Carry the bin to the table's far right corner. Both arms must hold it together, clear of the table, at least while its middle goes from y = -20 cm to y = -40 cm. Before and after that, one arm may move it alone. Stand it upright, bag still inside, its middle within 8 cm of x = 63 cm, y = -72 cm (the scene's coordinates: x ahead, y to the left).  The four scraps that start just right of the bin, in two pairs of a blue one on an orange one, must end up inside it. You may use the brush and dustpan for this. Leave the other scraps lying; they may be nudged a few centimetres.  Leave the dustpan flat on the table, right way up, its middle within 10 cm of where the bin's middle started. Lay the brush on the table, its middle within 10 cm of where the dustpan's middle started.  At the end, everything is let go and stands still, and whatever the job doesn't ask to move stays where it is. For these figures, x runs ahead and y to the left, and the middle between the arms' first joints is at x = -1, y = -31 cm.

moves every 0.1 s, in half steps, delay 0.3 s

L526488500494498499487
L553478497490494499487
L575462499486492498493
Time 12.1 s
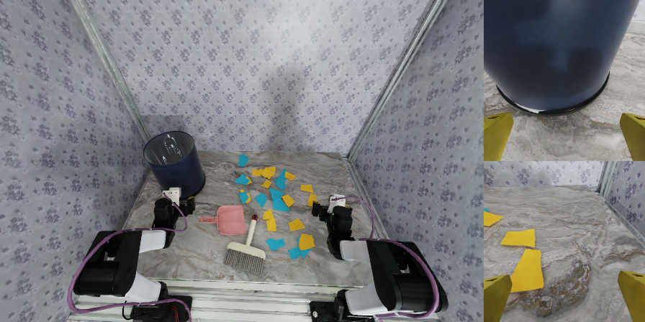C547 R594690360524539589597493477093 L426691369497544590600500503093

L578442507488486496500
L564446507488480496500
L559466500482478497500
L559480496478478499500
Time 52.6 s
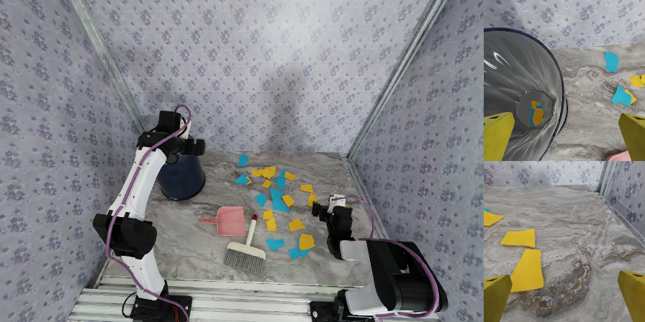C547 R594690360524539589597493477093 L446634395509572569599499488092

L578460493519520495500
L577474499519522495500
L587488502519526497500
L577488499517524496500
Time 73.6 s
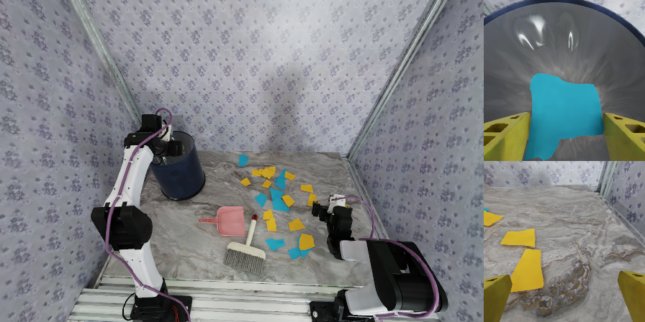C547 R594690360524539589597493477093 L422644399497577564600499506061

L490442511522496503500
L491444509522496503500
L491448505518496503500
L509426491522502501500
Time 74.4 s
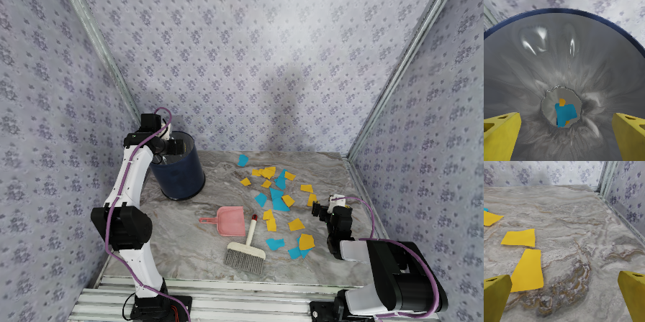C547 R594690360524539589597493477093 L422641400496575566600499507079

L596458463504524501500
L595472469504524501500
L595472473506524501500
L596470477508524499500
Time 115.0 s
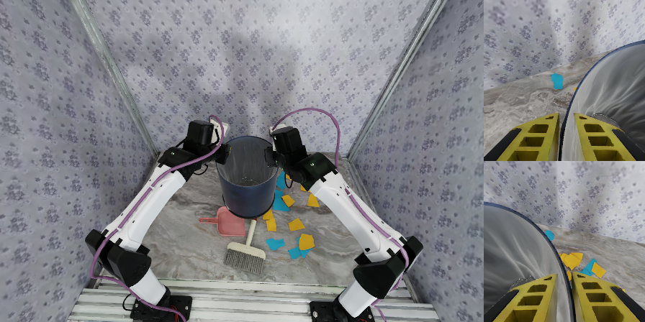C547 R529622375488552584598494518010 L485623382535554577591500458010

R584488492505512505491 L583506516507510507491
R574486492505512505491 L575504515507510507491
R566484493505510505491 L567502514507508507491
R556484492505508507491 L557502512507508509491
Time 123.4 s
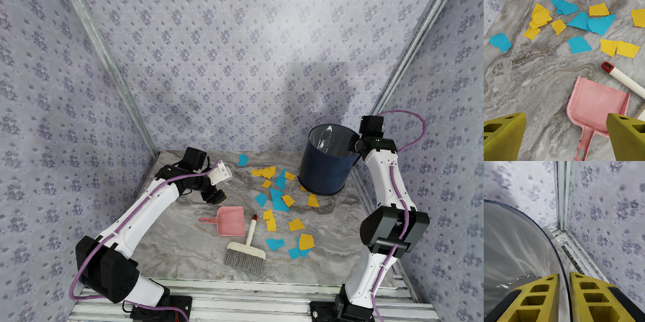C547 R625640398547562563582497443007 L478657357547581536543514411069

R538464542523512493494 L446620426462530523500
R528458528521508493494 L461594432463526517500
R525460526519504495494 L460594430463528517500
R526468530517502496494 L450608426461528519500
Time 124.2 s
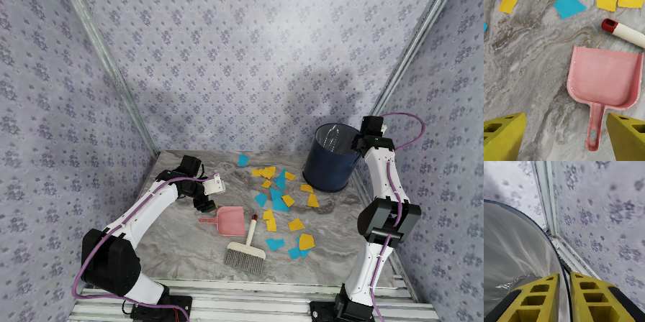C547 R633645403553561559576498435007 L468673355541588525526515405069

R510488526510496497494 L462580426464520513500
R510490528508496497494 L460582424462520513500
R510494528508496499494 L461582422462518515500
R510498528506494499494 L463580420462518513500
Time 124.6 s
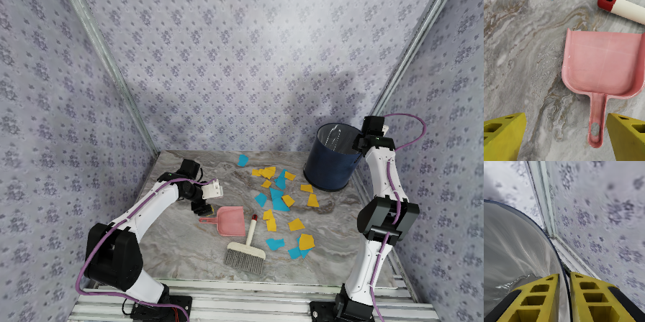C547 R635646403553562558574499433007 L466677355539589522520515403069

R508502527506494499494 L463578420462516513500
R508506527506494499494 L461578420460516514500
R508508527504494499494 L461576420460516514500
R508508527504496499494 L463570420462514513500
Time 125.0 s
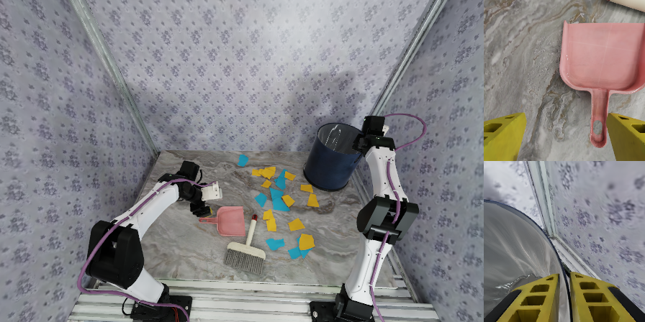C547 R635646404553562558574499433007 L464681355538590521517515403069

R508508527504496499494 L465564418462512511500
R508508527506494501494 L467560419462512511500
R508506525506494499494 L469558419462512511500
R508508525504494499494 L469558419462510511500
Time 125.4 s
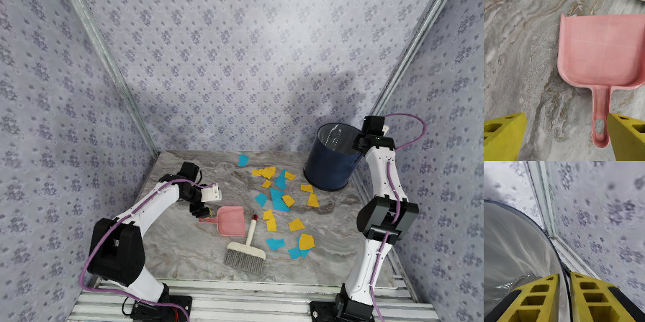C547 R635646404553562558574499433007 L463683355537591519515515402069

R508508525504496499494 L469558419462510511500
R508508525504496499494 L469558419462510511500
R508506525504494499494 L469558419462510511500
R508506525506494499494 L469558419462510511500
R508508525506494499494 L469558419460510510500
R508508525506496499494 L473550423462510509500
R508508525504496499494 L481534435469508508500
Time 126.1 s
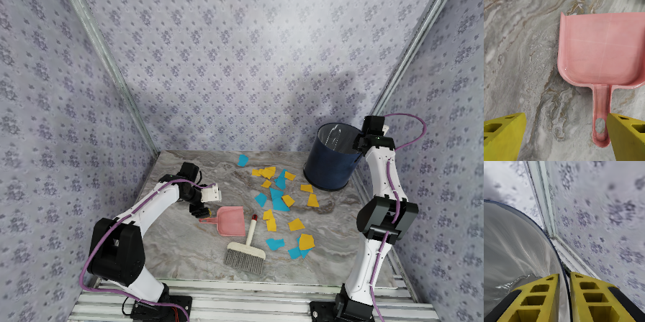C547 R635646404553562558574499433007 L463684354537591519514515402069

R508508525504496499494 L485524437471508506500
R508506525506494499494 L485522437471506506500
R508508525506494499494 L485522437471506506500
R508508525504494499494 L485524437471506506500
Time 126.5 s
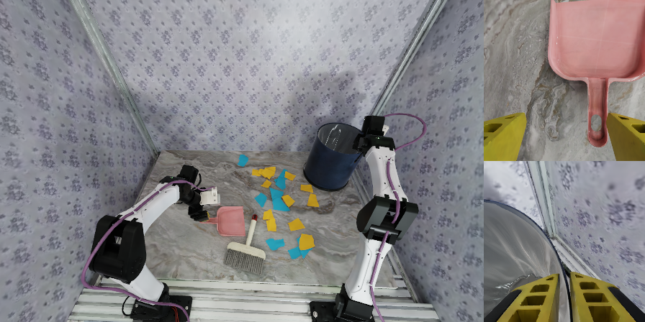C547 R635646404553562558574499433007 L461687353536592515512511401069

R508508525504496499494 L485524437471506506500
R508508525504496499494 L485524437471506506500
R508508525506494499494 L485522437471506506500
R508506525506494499494 L485524437471506506500
R508508525504494501494 L486522439473504506500
R508508525504496499494 L486520443473504504500
R508506525504496499494 L488518444473504504500
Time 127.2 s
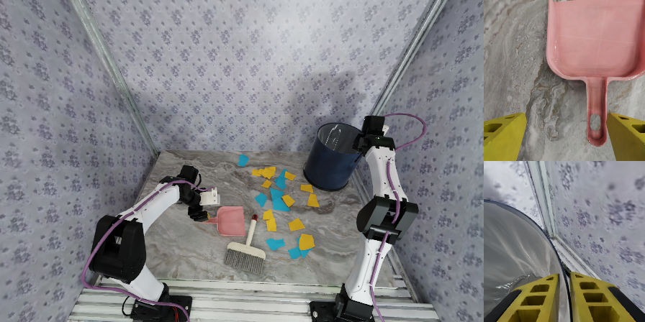C547 R635646404553562558574499433007 L461688352536592514511511401069

R508506525504496499494 L488516446475504505500
R508508525506494499494 L490516446475504505500
R506508525506494499494 L490516446475502505500
R507508523504494499494 L490516446475502505500
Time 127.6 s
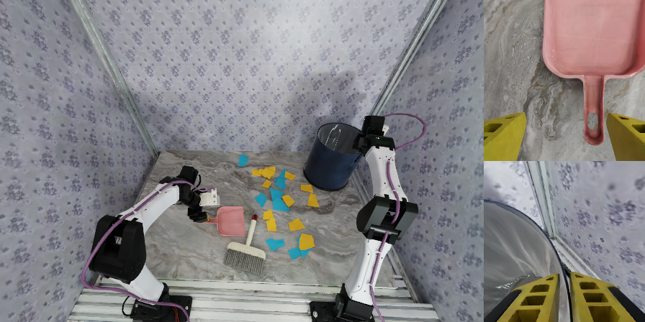C547 R635646404553562558574499433007 L461688352536593513511510401069

R509508523504494499540 L490526440473502504509
R509508523504496499540 L492536432469502506509
R507510521502494498540 L494544428469502506505
R504518517498492500534 L496544431469502506500
R497506508494492497526 L497544433471502506500
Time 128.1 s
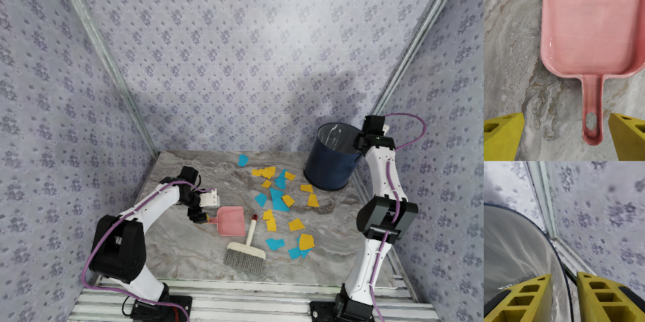C547 R635646405553561559574501433032 L460689351535593512511509401075

R492496499492492497510 L499542435471502506500
R480478485492492497500 L502540444475502505500
R469462473490492497500 L505540452477502505500
R453460451486488498500 L504536458479500505500
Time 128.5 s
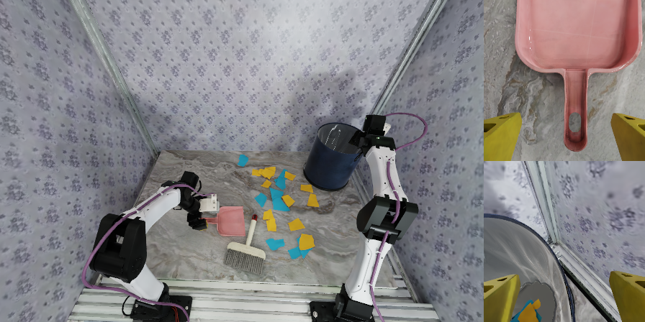C547 R636644406553559561573504432078 L460695345534594505510502401078

R441450433486486498500 L506534460481500503500
R446456442488486498500 L502526460481500503500
R440482439484486500500 L502524460481500503500
R438518439478486501500 L502522460481500503500
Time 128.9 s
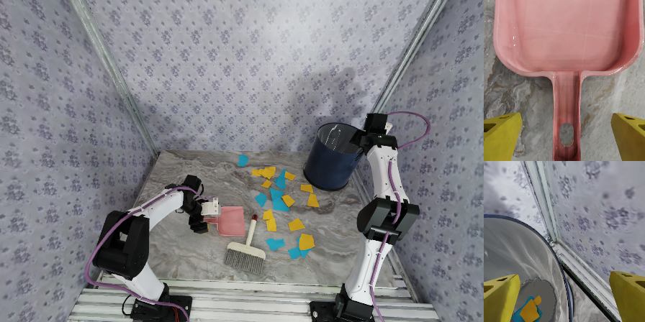C547 R634641403553560560573505432078 L461699344534594503510500400078

R429546429471484502500 L502524458481502505500
R421544428471482502500 L500522458481502505500
R419530430478482501500 L498518457481502505500
R421526432480484499500 L496516457481500505500
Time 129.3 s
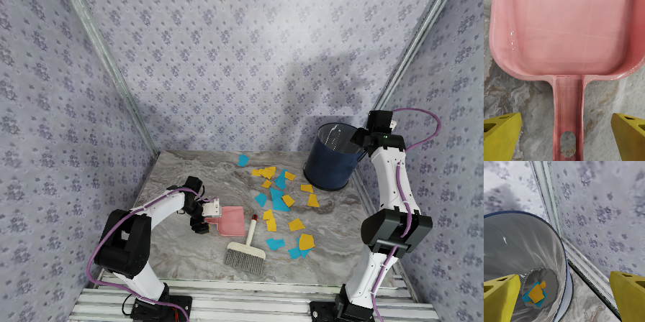C547 R625635392550562561575505434078 L461701345534594504510501401078

R441526449482486499500 L496514457479500505500
R444534454480486499500 L496514457479500505500
R440544451478488499500 L496514455479500505500
R428554441474486498500 L496512457479500505500
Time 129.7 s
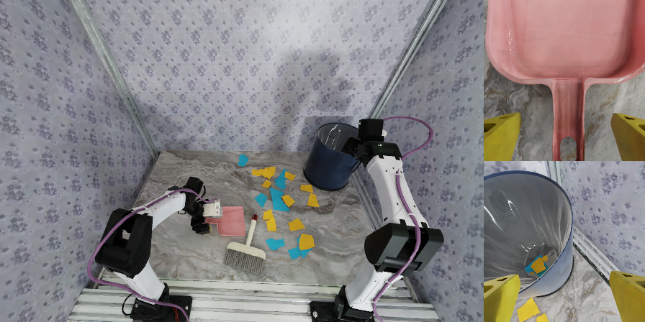C547 R613636382545565561578505438078 L462701345534594504510501401078

R440540451476486497500 L496512457479502505500
R447538450478488497500 L496512457481502505500
R447544448478490497500 L496512457481502505500
R434556438474488496500 L496510457481502503500
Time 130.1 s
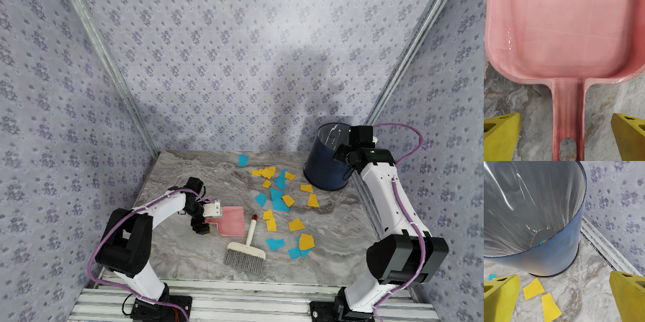C547 R605640378540569560581504441078 L462702345534594504510501401078

R447546450477488495500 L496510457481502503500
R449544450477490495500 L496510457481502503500
R449546446477490495500 L496510455479502505500
R436556436475488494500 L496510455479502505500
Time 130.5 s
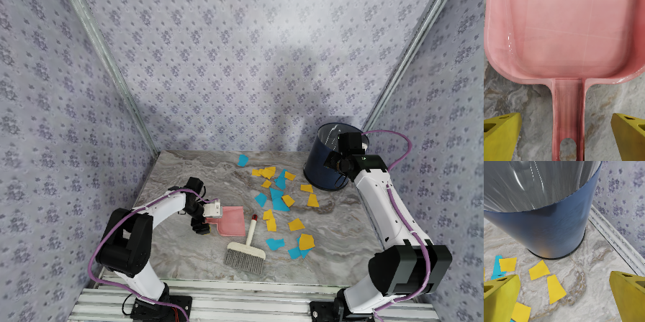C547 R594645372535573559583505445078 L462702345533594504510501401078

R451548445477488493500 L496510455479502505500
R455546445477490493500 L496510457481502503500
R453546445477492493500 L496510459481502503500
R440554437475488492500 L496510459481500503500
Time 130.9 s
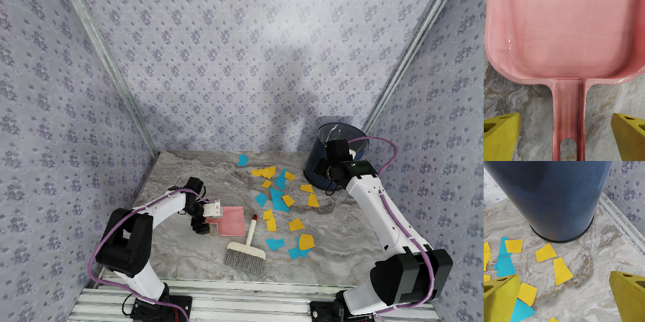C547 R585649367532575558585505447078 L462702345534594504510501401078

R456546443477490491500 L496510459481500503500
R460546442477490491500 L496510459481500503500
R458546439477490491500 L495510461481500503500
R445552432475488490500 L495510461481500503500
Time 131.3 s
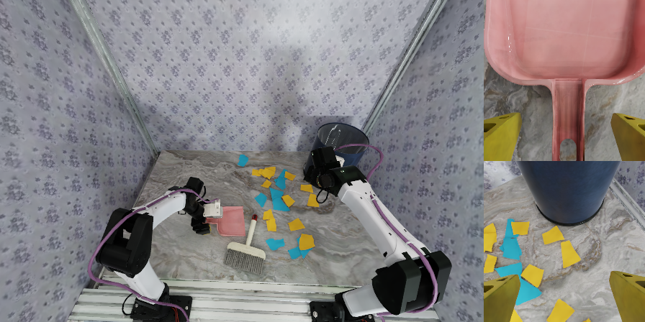C547 R574654361527579555587505451078 L462702345534594504510501401078

R462546442477490489500 L495508461483502504500
R464546442477490489500 L495508463483500504500
R462546440477490489500 L495508465483500504500
R449552432475488488500 L497506467485500504500
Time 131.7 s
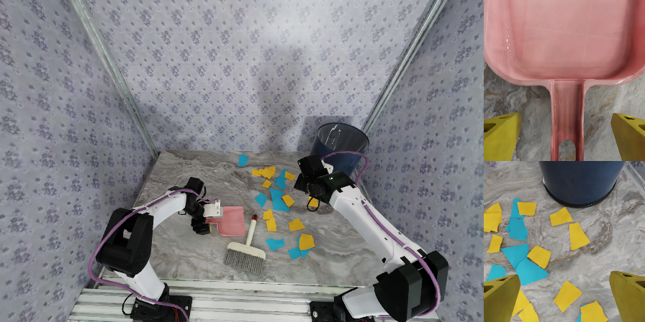C547 R566658357524581554588505453078 L462702345533594504510500401078

R466546441477490489500 L495506467485500504500
R470548441478490487500 L494506469486500502500
R466552439478490487500 L494506471486500502500
R453558431476486486500 L496506471488500502500
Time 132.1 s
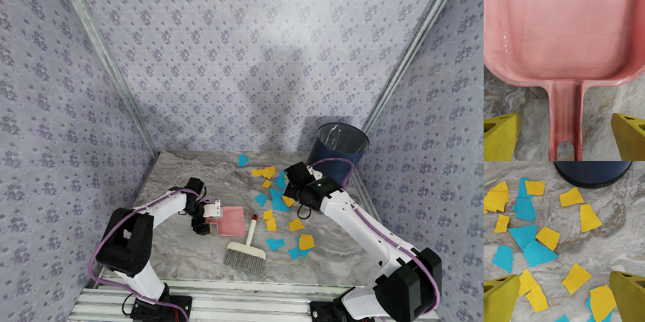C547 R556663351520583552590506456078 L462702344533594503510500401078

R468550441476488484500 L496506471488500502500
R472554443476490484500 L496506473488500502500
R466562441474490484500 L495504475488500502500
R453572433470486484500 L495504477490500503500
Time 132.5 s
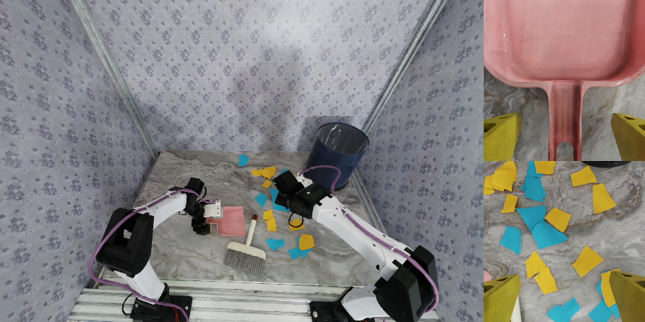C547 R547666345516585550591508459078 L462702344533594503510500400078

R468568439472486482500 L495504477490500503500
R472566439472488482500 L497504479490500503500
R467568437472486484500 L497504479490500503500
R451574430470484484500 L497504481490500501500
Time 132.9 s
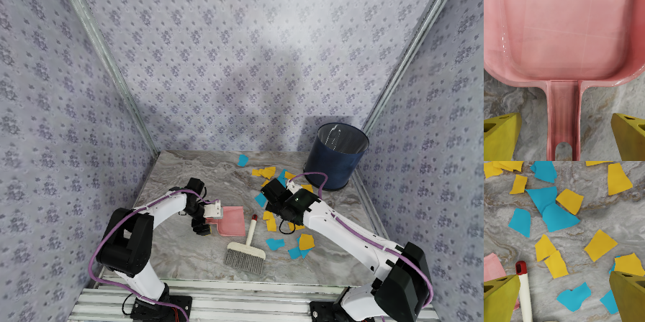C547 R536670340512587548592509461078 L462703344533594503510500400078

R466566439472486484500 L497504481490500501500
R470562441472486484500 L497504481492500501500
R471556445476486486500 L498502484492500501500
R466556445476484484500 L498502484492500501500
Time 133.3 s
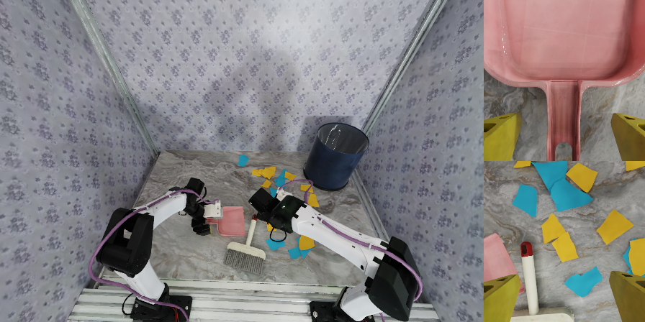C547 R529675335510589545593508463078 L462703344533594503510500400078

R469554447476484484500 L498502484492500501500
R484544457480488485500 L498502484492500501500
R489534466482488485500 L498502484492500501500
R490528468484488488500 L498502486494500501500
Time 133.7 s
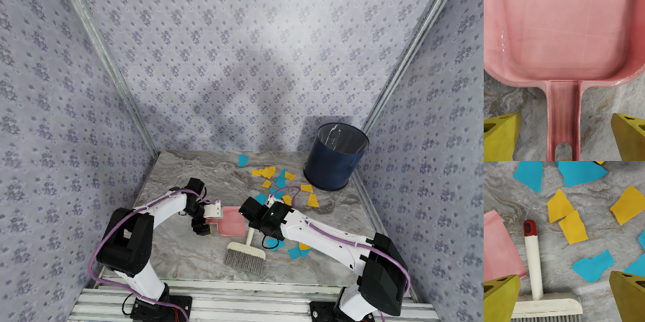C547 R522681329508591541594507465078 L462703344533594503510500400078

R488530468484486486500 L498502486494500501500
R488530470484486486500 L498502488494500501500
R488528472486486486500 L498502488494500501500
R490526474486486488500 L500502488494500501500
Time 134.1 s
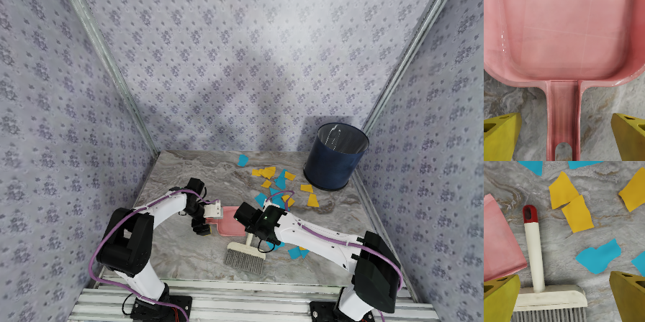C547 R519683326508592538594506466078 L462703344533594503510500400078

R490524474486486488500 L500502488494500501500
R490524474486486488500 L500502488
R493522477488486486500 L500502488
R499522480488488486500 L498502488
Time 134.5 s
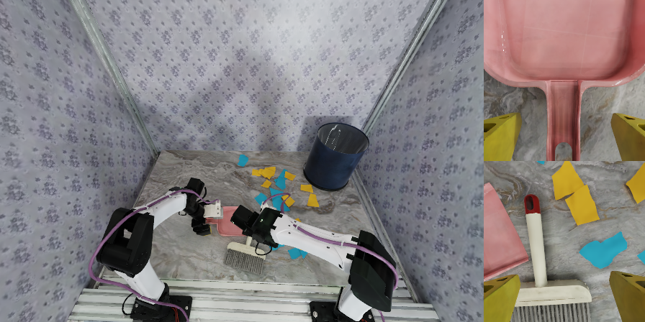C547 R516685324507593537594506467078 L462703344533594503510499401078

R503520482488488484500 L499502490
R505518482488488484500 L499500492
R505518482488488484500 L499500494
R507518481488486484500 L499500494
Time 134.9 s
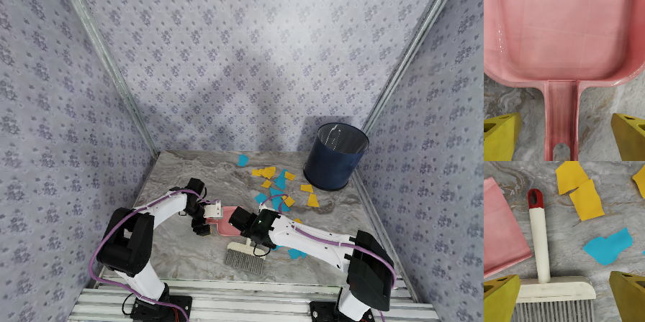C547 R515686324506593536594507467078 L462703343533594502510498401078

R507518481488486484500 L499500494
R507518481488486484500 L499498496
R507520481488486484500 L499500496
R507520481488486484500 L499500496
R507520481488486484500 L499500496
R507520481488486484500 L499498496
R509520481488486484500 L499498496
R507516483490488486500
R508510487492490489500
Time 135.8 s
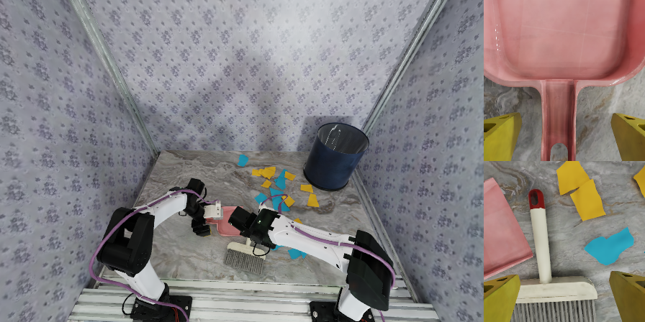C547 R514686324506593536594507467078 L462703343533594501510498401078

R510506489492490489500
R510506489492490489500
R512506488492490489500
R514506488493492489500
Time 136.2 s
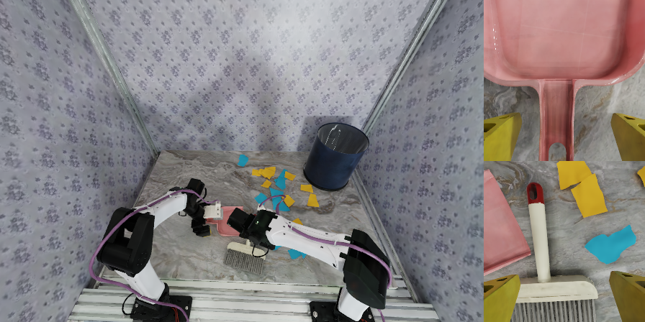C547 R514687323507594535595505468078 L462703343533595501510497401078

R514506488494492487500
R514506488494492487500
R514506488494492487500
R514506488494492487500
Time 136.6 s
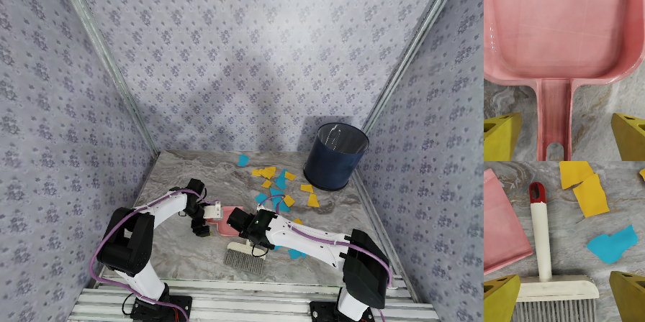C547 R513687323506594535595505468078 L462703342533595500510496401078

R516506490494492487500
R513506492493494489500
R511504493495496493500
R509502495497496495500
R507502497497496495500
R507502497497496495500
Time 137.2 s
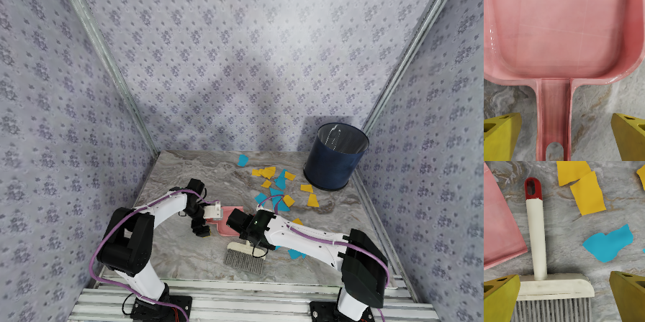C547 R514688322509594533595502470078 L462703342533595500510496401078

R509502495497496495500 L502498512502500498492
R511502495497496493500 L501498520502500498492
R511502493497496493500 L501498520502500498484
R513502494495496493500 L502502512500500500484
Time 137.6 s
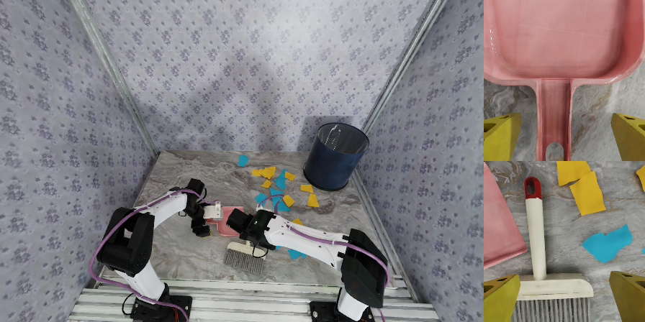C547 R514688322509594533596501471078 L462703342533595500510496401076

R513502494495496493500 L499504504498500500484
R513502494495496493500 L500502502498500500484
R511502493497496493500 L500502502498500500484
R509502495497496493500 L500502502500500500484
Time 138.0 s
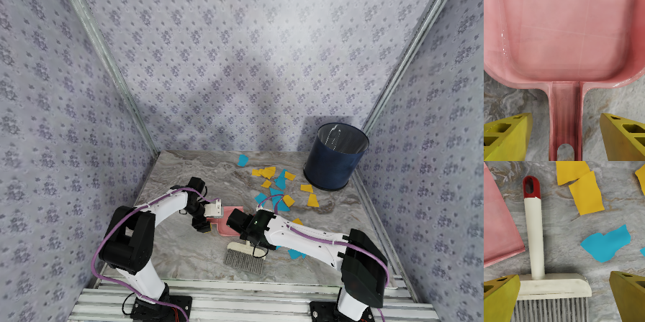C547 R515688322510594533596500471078 L462703344533594501510497401055

R509502495497498495500 L500502502500500500484
R509502495497498495500 L500502502500500500484
R508502497 L500502502500500500484
R507502497 L500502502500500500484
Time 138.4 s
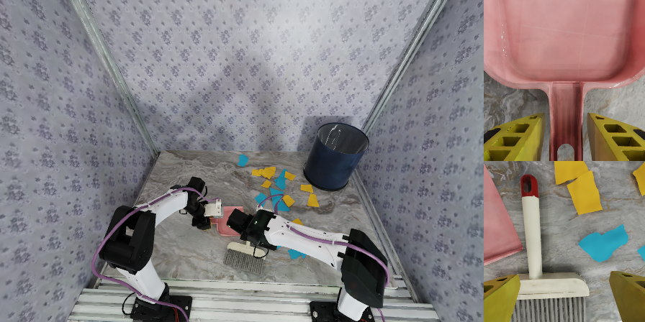C547 R515688321510594532596499472078 L462703344533594501510497401028

R507500497 L500502502500500500485
R507502497 L500502502500500500492
R507502497 L498472502500500500492
R508502497 L497442504500500500492
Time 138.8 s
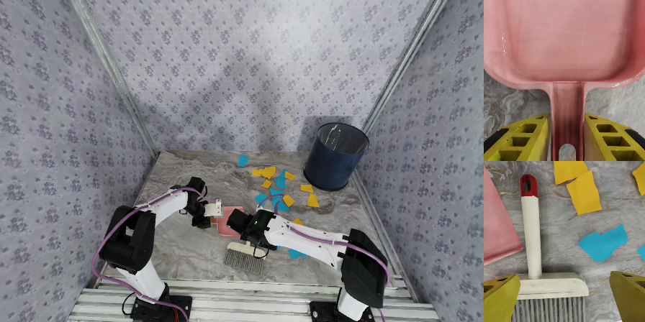C547 R515688321511594532596499472078 L462703344533594501510497401025

R508502497 L497442504
R508502497 L484432510500492498490
R507502497 L470428510500484500490
R509502495 L459434520502470498490
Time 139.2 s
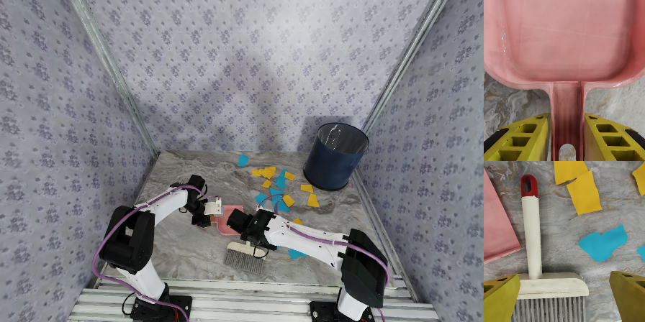C547 R515688321510594532596499472078 L463699345533595500510497401025

R507502497 L456444524502460498490
R507502497 L452464527502452500490
R507502497 L449474535502448500490
R505502497 L445478543504446501490
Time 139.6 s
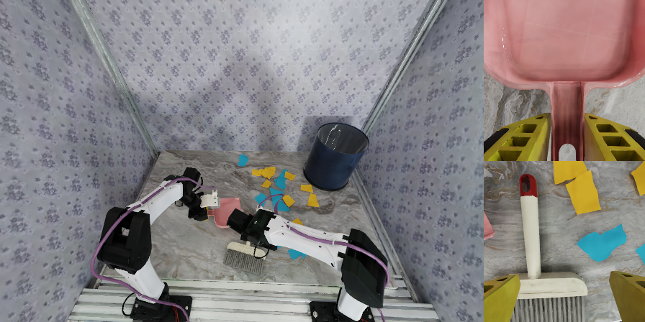C547 R515688321511594532596498472078 L458692349533594503521496402025

R505502497 L442480550506446501490
R506502499 L441484556508446503490
R504502499 L441488562510444503490
R504502499 L440494564509444505490
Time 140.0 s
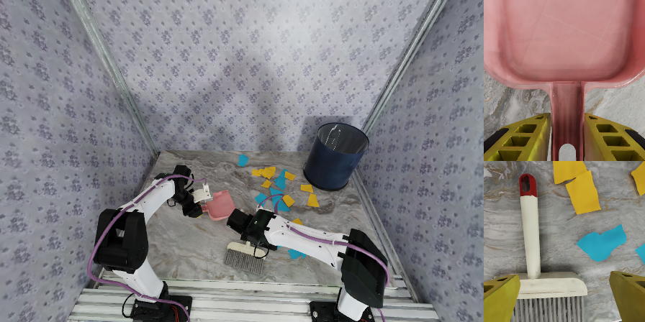C547 R515688321511594532596498472078 L450690353532594507544492411025

R504502499 L438498568509444505490
R504502499 L437500570507444505490
R504502499 L435498570509444505490
L435498570509442505490
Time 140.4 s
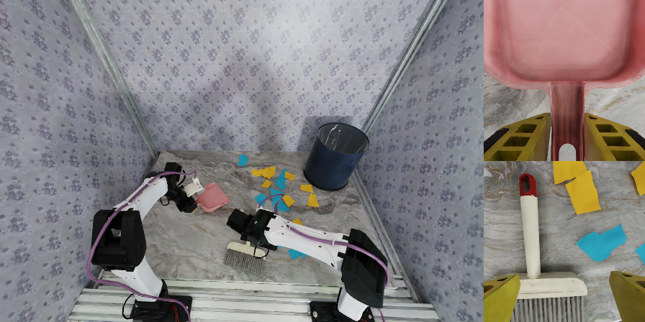C547 R515688321511594532596498472078 L443690358529595514563492423025

L434496569509442505490
R477514503 L434496569509442505490
R453530505 L431496571511442508490
R438548509502502502500 L432498567511442508490
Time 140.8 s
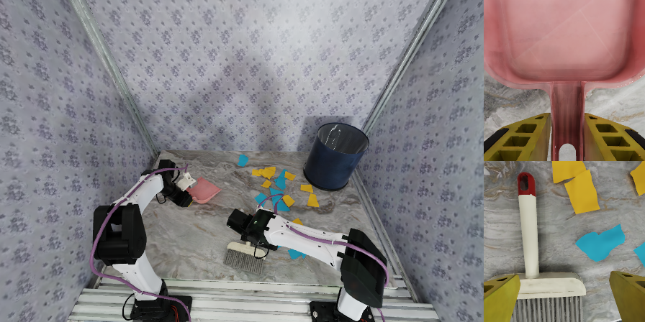C547 R516688321512594531596497473078 L433691366523595520583491445025

R434558509 L434500567511442508490
R449556515505504509500 L438504564511444508490
R460554525507506511500 L445508561511446508490
R474546527508506513500 L452520556511460508490
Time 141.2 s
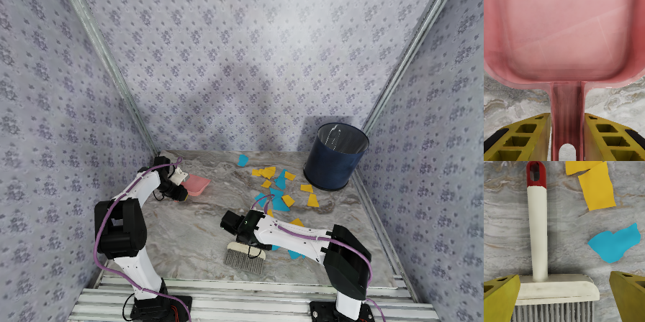C547 R510695321515595529597492476078 L425692372516596524595492468025

R482544524507506511500 L458524553511472508490
R491542519505506509500 L460524551513482508490
R500538514503506505500 L465514544513488508490
R507530511502506502500 L472508542515492508490
